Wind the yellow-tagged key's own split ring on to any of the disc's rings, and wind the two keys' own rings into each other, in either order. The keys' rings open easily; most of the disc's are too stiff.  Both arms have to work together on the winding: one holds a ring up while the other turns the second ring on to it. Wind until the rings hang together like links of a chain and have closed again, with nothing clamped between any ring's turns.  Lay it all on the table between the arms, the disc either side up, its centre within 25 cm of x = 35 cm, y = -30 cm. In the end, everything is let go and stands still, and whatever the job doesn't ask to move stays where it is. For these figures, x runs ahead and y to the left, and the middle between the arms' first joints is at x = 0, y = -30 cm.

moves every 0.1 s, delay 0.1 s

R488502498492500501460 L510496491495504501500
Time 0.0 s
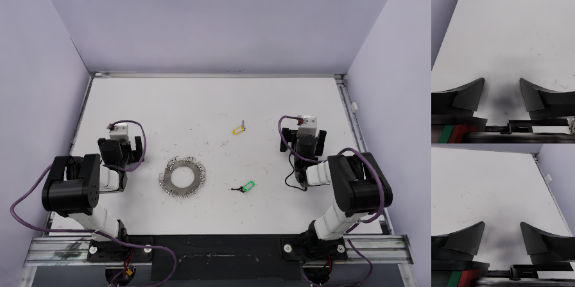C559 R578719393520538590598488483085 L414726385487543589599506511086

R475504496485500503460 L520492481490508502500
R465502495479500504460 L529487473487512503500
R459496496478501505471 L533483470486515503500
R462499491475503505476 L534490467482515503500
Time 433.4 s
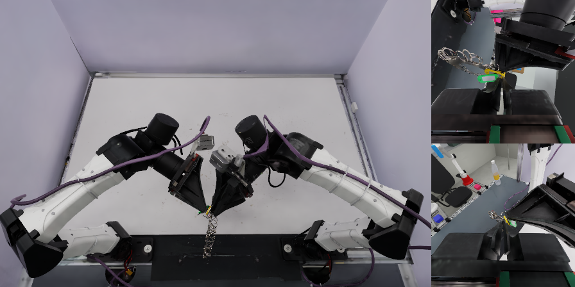C559 R497651299428523434436517575002 L494650301584529455523405481002

R490500508504500505499 L501500501492502508499
R490500508504500505499 L501500501492502508499
R490499507504500505499 L501500501492502509499
R490499507504500506499 L501500500492502509499
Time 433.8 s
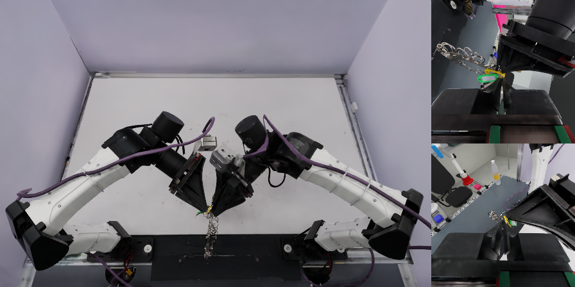C559 R497652300428523434437517575002 L494650302581532452529405486002

R490498507504500506499 L501499500493501507499
R490499507504500506499 L501499500495500505499
R490499507504500506499 L501499500497500503499
R490499507504500506499 L501499500497500503499
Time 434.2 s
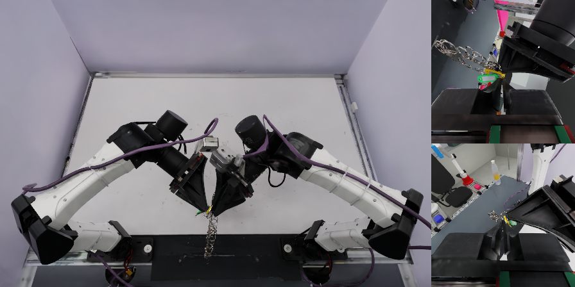C559 R497652300428523434437517575002 L494650302579534450533406489002

R490499507504500506499 L501499500497500503499
R490499507504500506499 L501499500497500503499
R490499507504500506499 L501499500497500503499
R490499507504500506499 L501499500497500503499
R491499506503500505499 L501499500498500503499
R493500504503500504499 L501500500498500502499
R495500503502500503499 L501500500499499502499
R497501502502500502499
R498501501501500501499 L502500500500499502499
R500501499
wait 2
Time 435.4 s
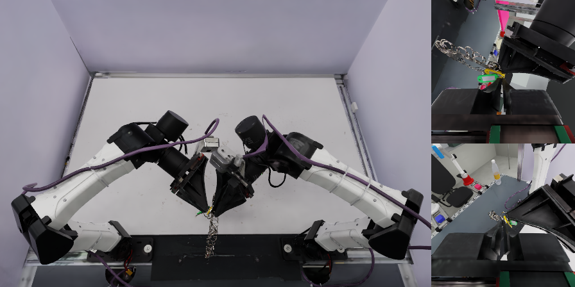C559 R497652299428524434437518575002 L494650302579535450534407489002

R498501501
R498501501
R498501501
R497501500
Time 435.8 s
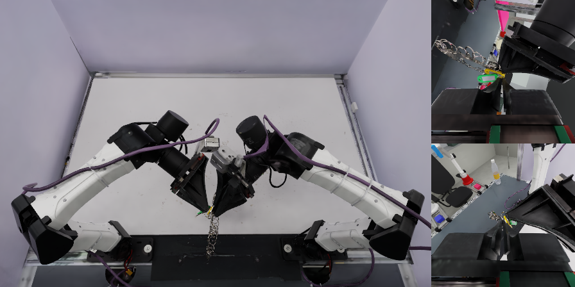C559 R498652299428524435437518576002 L494650302579535450534407489002

R497501500
R497501500
R498499500500499502499 L499501501
R499498499 L499502501501499502499
R499497498500498503499 L499503501
R500495497499498503499 L498504501501499503499
R500494496499497504499 L498505501500498503499
R501492495499497504499 L498506501500498503499
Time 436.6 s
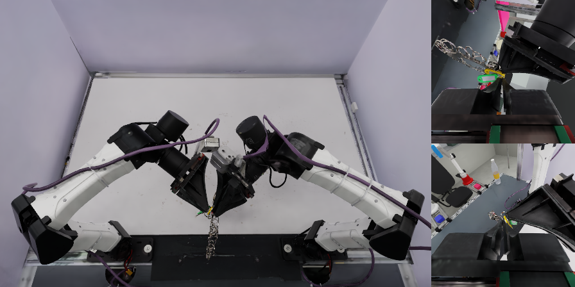C559 R498652299428524435437518576002 L494650302579535450535407489002

R501492495499497504499 L498506501500498503499
R501493495499497504499 L498506501501498503499
R501492496499497504499 L498506501501499503499
R501492495499497504499 L498506501501499503499
R501492495499497504499 L498506501
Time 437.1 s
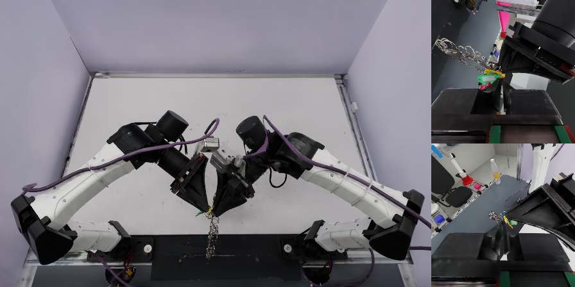C559 R498652299428525435438518576002 L494651302579536451535407489002

R501492495499496505499 L498505501
R501492496499497505499 L498505500
R501493496499497504499 L498505500
R501493496499497504499 L498505500
R501493496499497504499 L498504500
R501493496499497504499 L498504500
R501493496499497504499 L499504500
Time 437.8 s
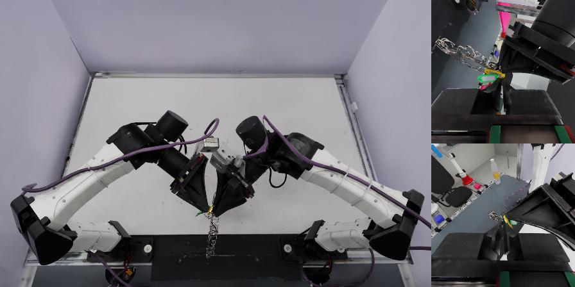C559 R497652299428524435437518576002 L494651302579536451535407489002

R501493496499498503499 L499504501
R501493497500498503499 L499504501
R502493497500498503499 L500504501
R502493497500498503499 L500503501
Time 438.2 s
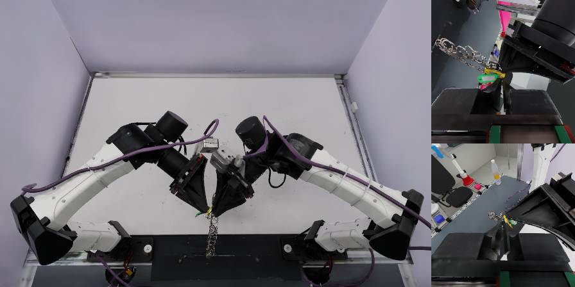C559 R497652299428523434437518575002 L494651301579537451536407489002

R502493497500498503499 L501503501
R502494497 L501503502
R502494497 L501503502
R502495497 L502503503
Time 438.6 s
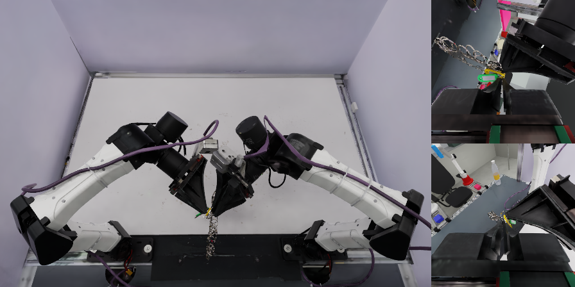C559 R497652299428523434437517575002 L494651301579537450537408490002

R502495497 L502503503
R502498498 L502501502
R502501497498500497499
R502502497498500497499
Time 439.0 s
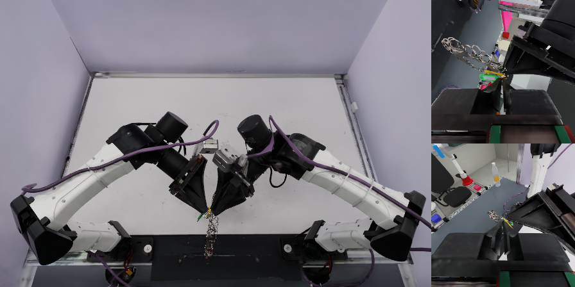C559 R497650299428521434435513575002 L494652301578538451538408489002

R502502497498500497499
R502502498498500497499
R502502498498500497499
R502502498498500497499
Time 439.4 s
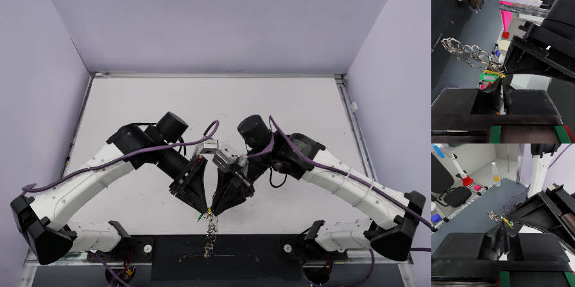C559 R497650299428521434435514575002 L494652301578538451537408488002

R501501498
R501501499
R501502499
R501502499
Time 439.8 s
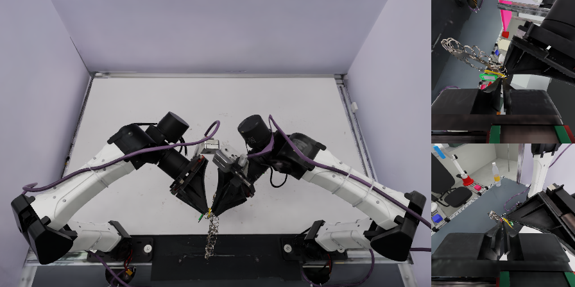C559 R497650299428521434435514575002 L494651301578537450537408488002

R500503499
R500503499
R500502499 L500501501500499500514
R500502499 L500501501500499500511
R500502499 L500501501500499500509
R497503505503502501499 L498499497
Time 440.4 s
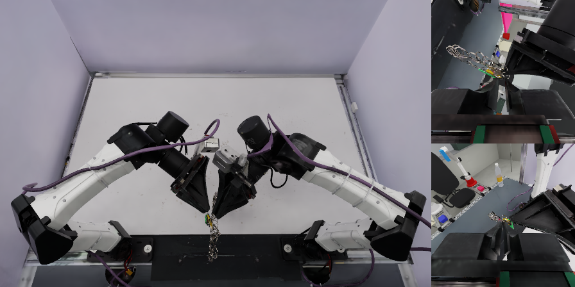C559 R499650297430520432434519573002 L495652302579539452537408487013

R495503507504503502499 L497498495497501500500
R495503508504503502499 L497498495496501500500
R495503508504503502499 L497498495497502500500
R495503507504503502499 L497497495497502500500
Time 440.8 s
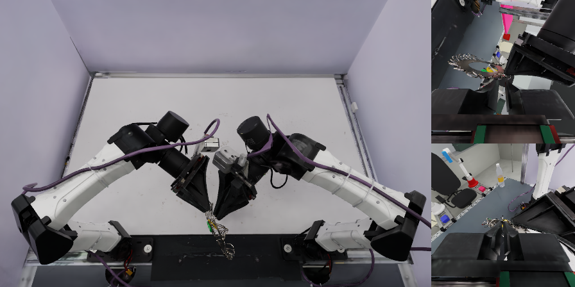C559 R499649297430520431434519573002 L495653302579539453538408487013

R496503507504502501499 L496496496
R497504506503502500499 L495495498
R499504504 L493494501
R499503502 L491493503
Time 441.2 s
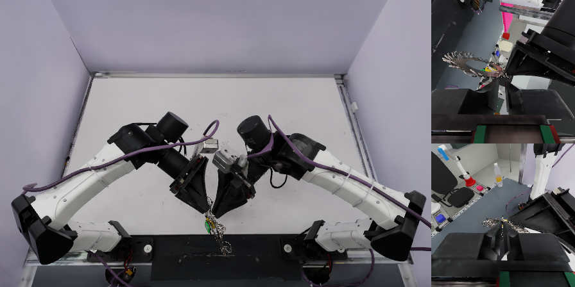C559 R498650298429521433434516574002 L494653302578539452539408489013

R500502501 L493491502
L493489501502502497500
L493488500502502497500
L493488501501502497500
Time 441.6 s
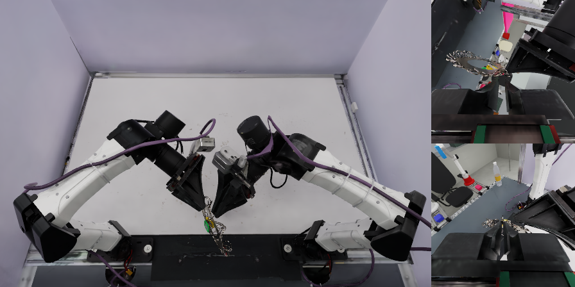C559 R498650298429522433435516574002 L492653303578539452540409490013

L493488502501502497500
L493489502501502497500
L495490500501502497500
R500498500 L497491498501502497500
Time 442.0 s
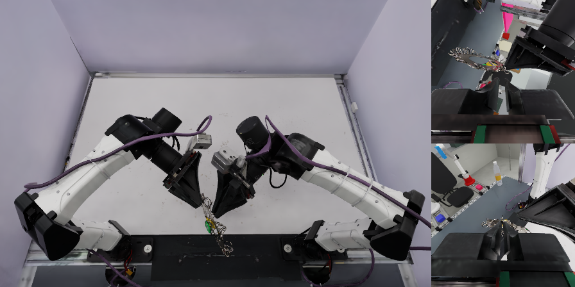C559 R498651298429522433435517574002 L490652305579539452540409491013

L499491497501502497500
L499491498501502497500
L500491498501502497500
L500491498501502497500
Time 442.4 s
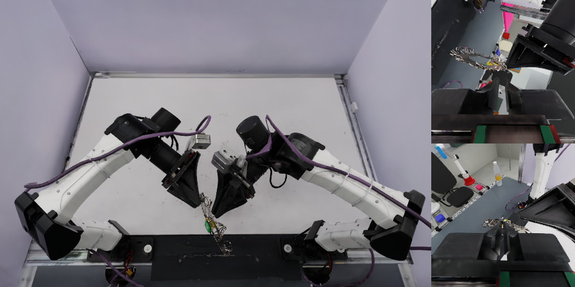C559 R498650298429522433435517574002 L489652305578539452540409490013

L500492499501502497500
L500495499
hold
hold
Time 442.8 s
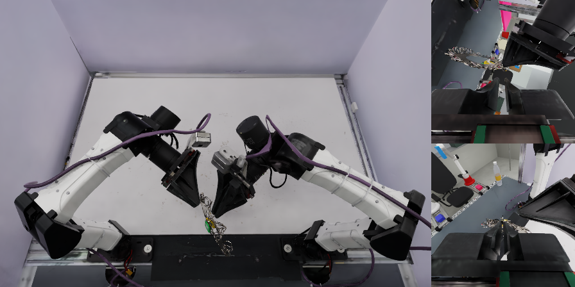C559 R498650298429522433435517574002 L489649304579537451537408489013

hold
hold
R502499499506499506499 L498500509500496500500
R504499499511498511499 L496500519500491500500
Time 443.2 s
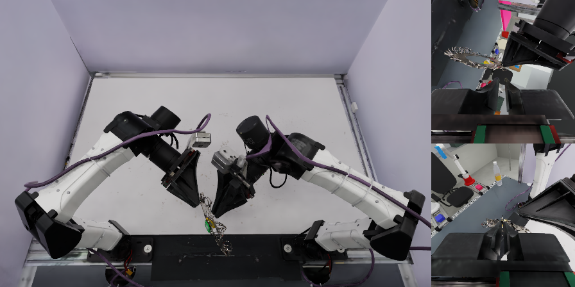C559 R498650298429522433435516574002 L489649304579537451537408489013

R507500503511501510499 L491500532501485500500
R510501506508505508499 L487500540501482500500
R510503506505505504499 L490500530501486500500
R508507514503509501499 L487500529501486500500
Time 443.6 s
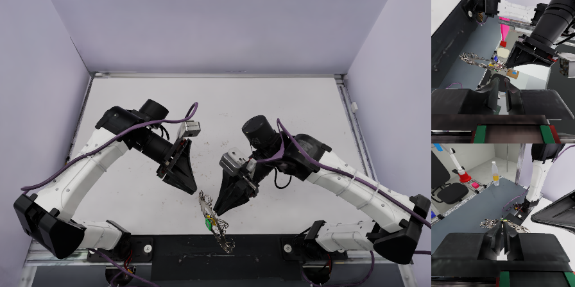C559 R500649299426521436435504576002 L486649316586537466538408496013

R506509522503513499499 L485500530501485500500
R505511522502513498499 L486500527501486500500
R503512526502515498499 L481500531501484500500
R500512529502516498499 L479500530501484500500
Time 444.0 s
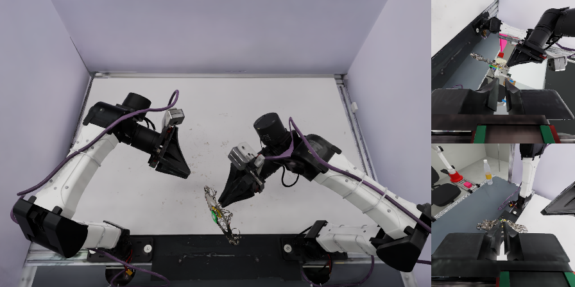C559 R502650305420522444443503582002 L482649324590537478538408501013

R499512527501515497499 L481500525501486500500
R498513532501516497499 L478499527500484500500
R498512534501517497499 L476499526500484500500
R498512529501515498499 L479499522500486501500
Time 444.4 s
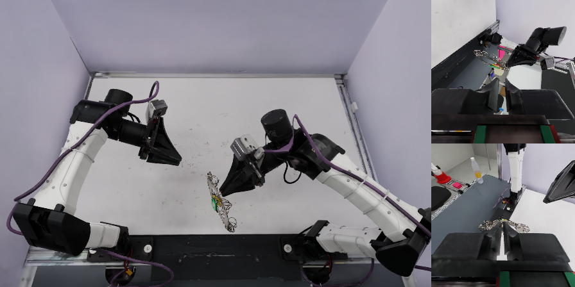C559 R502652313414524455454503589002 L475649333593537493537407507013

R498513533501517497499 L474499524501484501500
R498513534501518498499 L472499523501484501500
R499511530501516498499 L475500520500486501500
R499512534501517498499 L471500520501484501500
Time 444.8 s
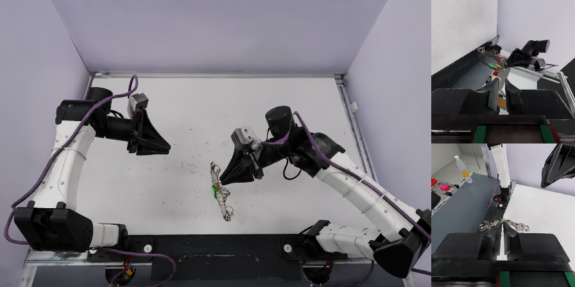C559 R502655322409526468467504594002 L467649341592537510535407514013

R498510536502518498499 L470500519500484500500
R498510532502516499499 L473501516500486501500
R496517536501518498499 L469500516500484501500
R494522538501519498499 L467500515500484500500
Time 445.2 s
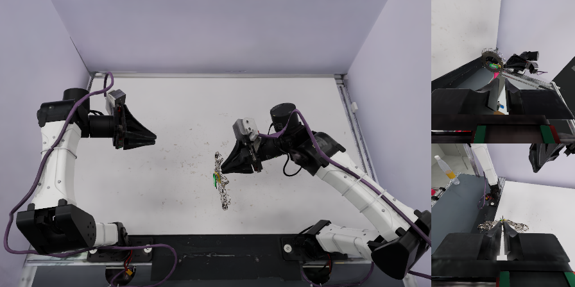C559 R502657331406528482482503598002 L457649349589537528532407520013

R494521534501517498499 L471500513501486500500
R493523539501519498499 L469500512501485501500
R493523544501521499499 L470500510501486501500
R494519537501518499499 L477500507501490501500
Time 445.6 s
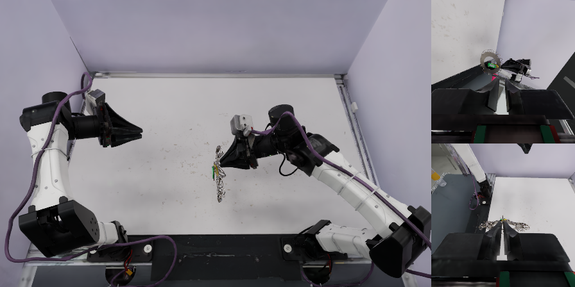C559 R501663339405531495496504600002 L447649353583537542528407525013

R494520541501520499499 L477500506501490501500
R494519543502521500499 L479499504500491500500
R495515536503518500499 L484500503500493500500
R495519539503519500499 L489500502500495500500
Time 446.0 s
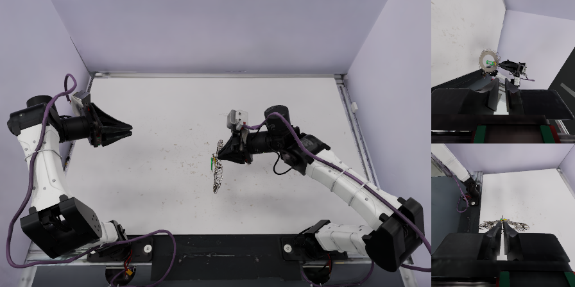C559 R500669347406534507509505600002 L441648355578537550526407527013

R495518543503521500499 L498500500
R496514537503518501499
R495516537503518500499
R495516536503518500499
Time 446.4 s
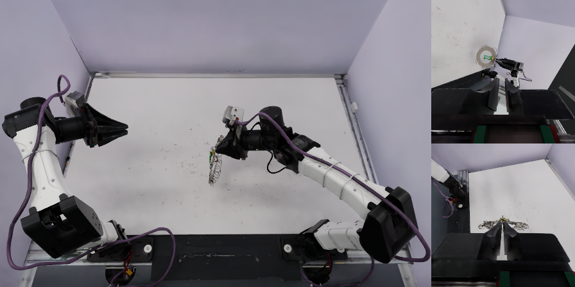C559 R498675356409537519523505597002 L439648355577537553525407528013

R494517539503520500499
R495520541503521500499
R496518533503518501499
R497513525504514502499
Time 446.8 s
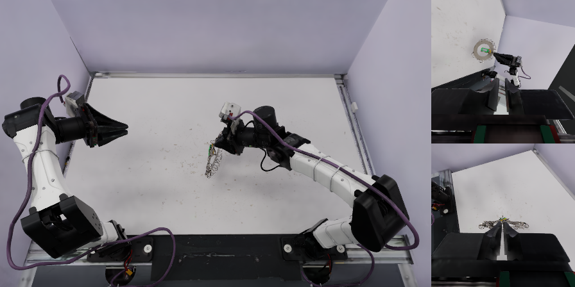C559 R498683367415541534539504592002 L439648355577537553525407528013

R497509518504512503499
R496506515505510504499
R499509509503508501499
R502512504502506499499
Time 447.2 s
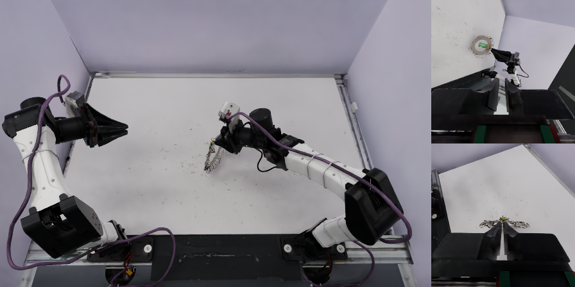C559 R498687370418542539544504590002 L439648355577537553525407528013

R505514500501505497499
R507517498500504496499
R514518494498503492499
R521518490497503488499
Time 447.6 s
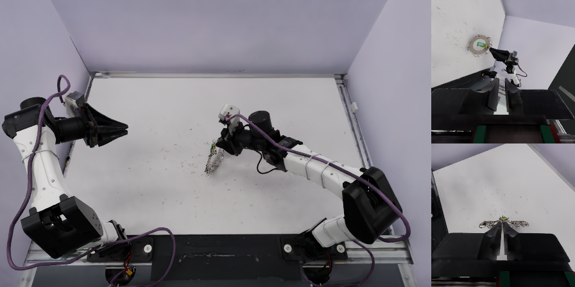C559 R499690370420545540546504589002 L439648355577537553525407528013

R527518488496503486499
R532516486495503484499
R536518485493503482499
R538521485492504480499
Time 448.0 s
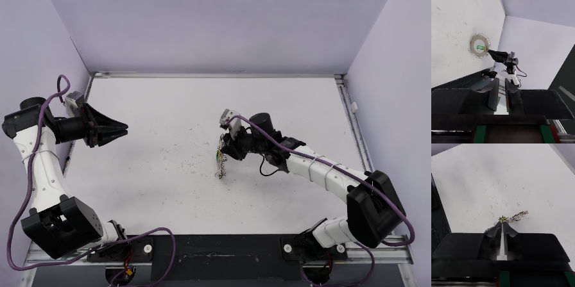C559 R504693366424553536545503589002 L439648355577537553525407528013

R538527486492504479499
R537533485491504478499
R538540485490504477499
R541547484489505475499
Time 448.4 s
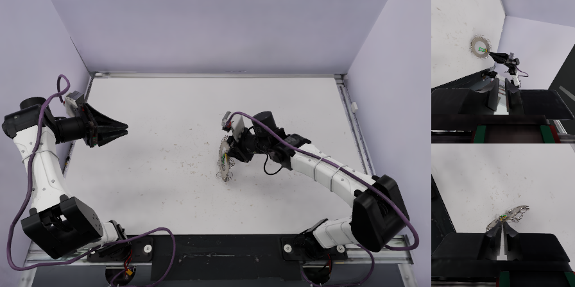C559 R509694363429562533544502590002 L439648355577537553525407528013

R545553483487506472499
R549559481485507470499
R545556483486507472499
R537549486489506477499
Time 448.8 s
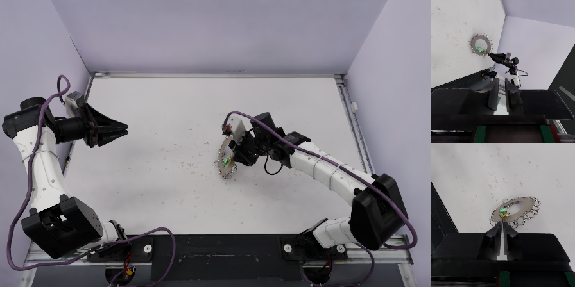C559 R515701360439574528545503589002 L439648355577537553525407528013

R527536490494504483499
R522532492496503486499
R520533493496502486499
R518528494497502488499
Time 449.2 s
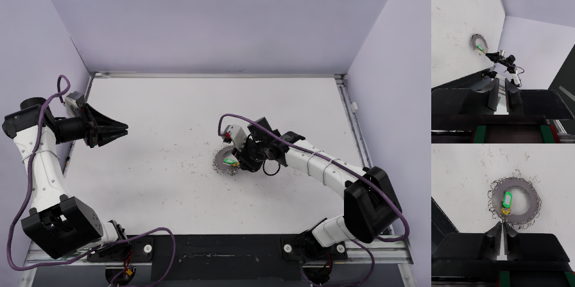C559 R520709358451584523548503588002 L439648355577537553525407528013

R516525494498502489499
R515522494498502490499
R514522494498501491499
R514522493498501491499
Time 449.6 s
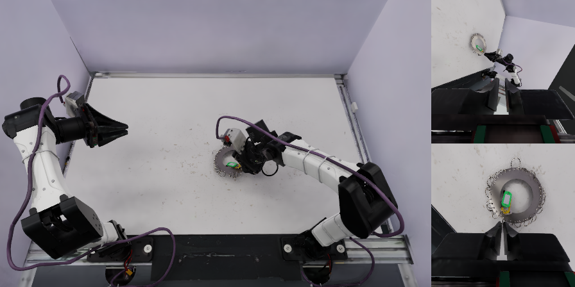C559 R522713357456587521548503588002 L439648355577537553525407528013

R513521493498501491499
R512520494498501491499
R511520494498501492499
R510519494498501492499
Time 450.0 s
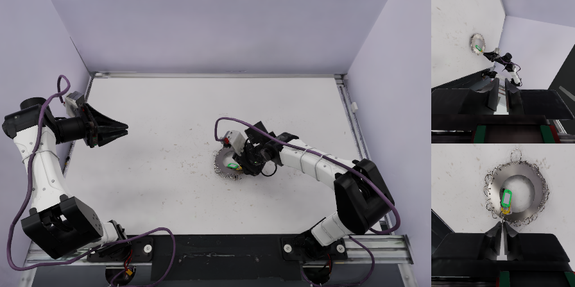C559 R524716357459589519549503587002 L439648355577537553525407528013

R509515494499500493499
R509513494500500493499
R508511494500500494499
R508511494500500494499
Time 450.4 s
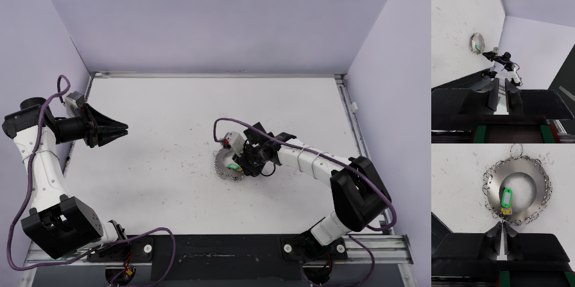C559 R524718357461590519549503587002 L439648355577537553525407528013

R508510494500500495499
R507510494500500495499
R507510494500500495499
R504506496500500497499
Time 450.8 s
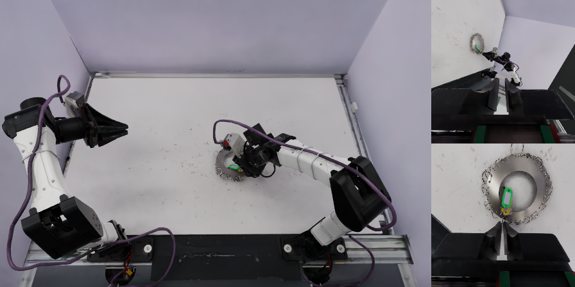C559 R525720356464591518549502587002 L439648355577537553525407528013

R502503499
hold
hold
hold
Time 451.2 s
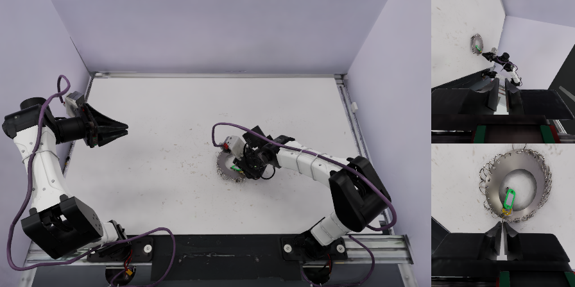C559 R526720355465592518549501587002 L439648355577537553525407528013

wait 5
R500501501
R500503501
R500503501500500500514
R500502501500500500513
R500501501501500500511
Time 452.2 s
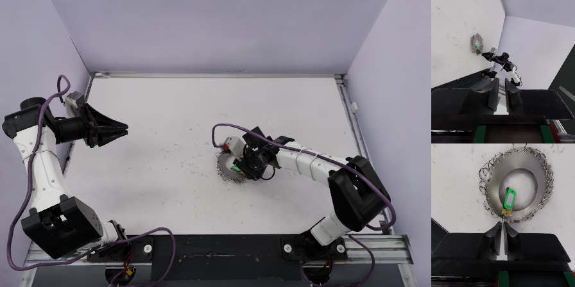C559 R526721355466592518549501587008 L439648355577537553525407528013

hold
R502495500
R503488499
R507478496
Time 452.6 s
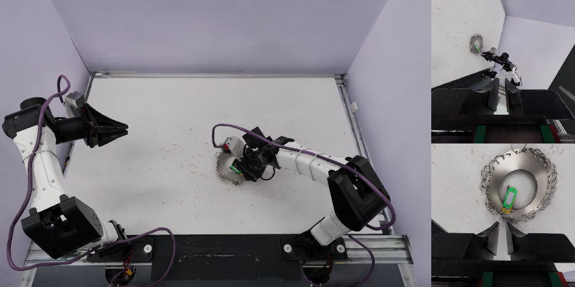C559 R526722355465592518549501587014 L439648355577537553525407528013

R511468495
R511451496
R509438498
R508434499
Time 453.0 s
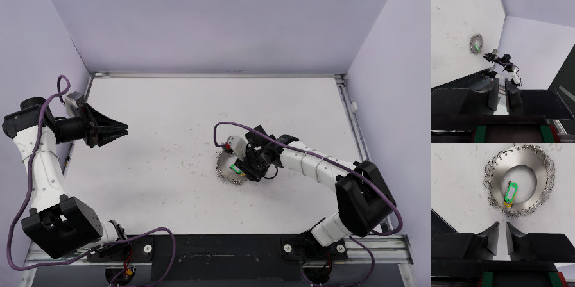C559 R528713354465592519548500588014 L439648355577537553525407528013

R510437495
R511458492497501499500
R511476490496501498500
R510489490496501498500
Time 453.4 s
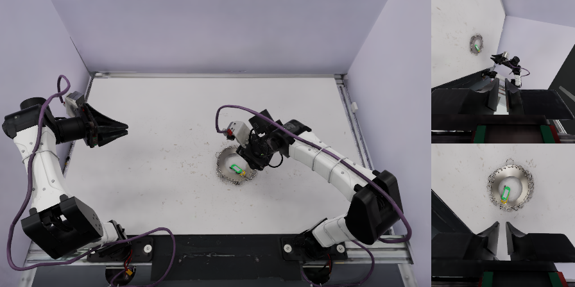C559 R528699355464591521548499588014 L439648355577537553525407528013

R507491492
R504490496
R503489499
R502489500
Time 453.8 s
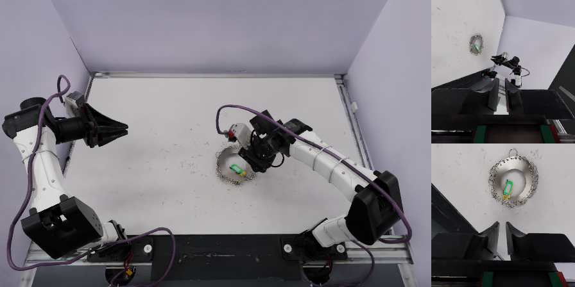C559 R530699353467593518548501587014 L439648355577537553525407528013

R500491501
R499494500
R499498499
hold
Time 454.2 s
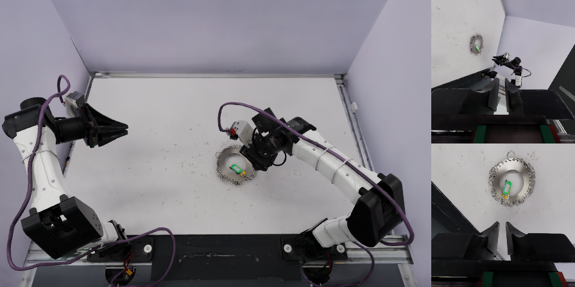C559 R530697353466592519549500587014 L439648355577537553525407528013

hold
hold
hold
hold
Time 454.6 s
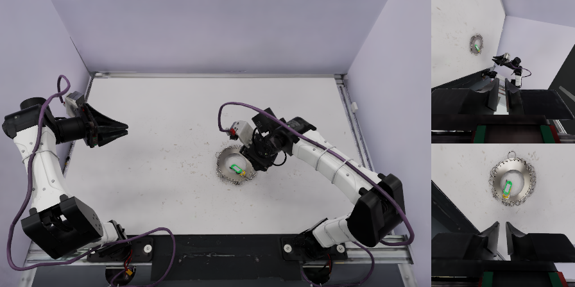C559 R530697353466592518549501587014 L439648355577537553525407528013

hold
hold
hold
hold
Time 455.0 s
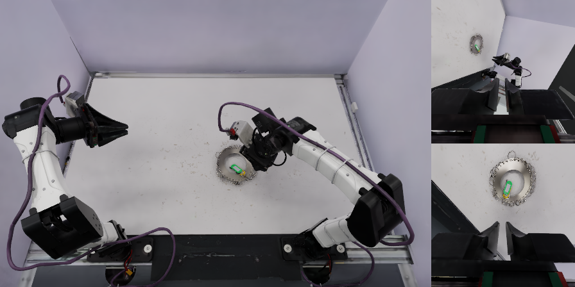C559 R530697353466592518549501587014 L439648355577537553525407528013

hold
hold
hold
hold
